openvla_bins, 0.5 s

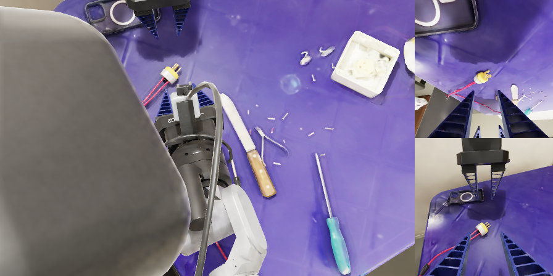R -49 -88 927, -22 -78 59, 97 -22 8, 49. L -79 -208 983, 8 56 83, 98 -17 3, 39. Camera 1028, 0 -16 -99

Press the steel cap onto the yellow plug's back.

done
